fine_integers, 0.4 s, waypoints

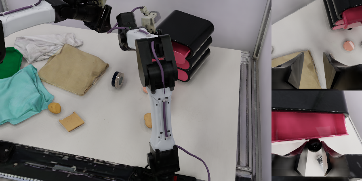R 454 -216 159, 69 -56 -45, -45 -82 34, 30. L 472 0 235, 71 -46 -53, -54 -84 0, 41. Camera -659 -363 1048, 70 15 -70, 21 -98 0
45426,-21551,15927,22700,-3318,12163,3023,47199,23,23536,24317,-7196,13389,4075

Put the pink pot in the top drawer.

36364,-19692,15952,22830,-3156,11902,1490,47359,-65,22371,24466,-7195,13209,4022
